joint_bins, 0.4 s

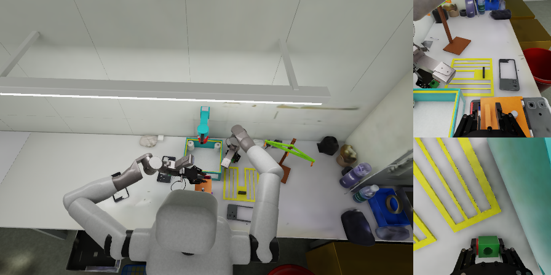R joints 88 15 -128 -39 9 -40 57, 555 -199 16, 0 0 -100, 48 87 1, 36. L joints -64 55 76 -116 -55 24 -35, 341 -29 209, 0 -87 -49, -100 1 -2, 29. Camera -126 -46 1235, 57 1 -82, 3 -100 1

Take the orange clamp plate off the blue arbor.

131 130 128 124 129 129 131 217 136 126 135 135 137 117 130 103
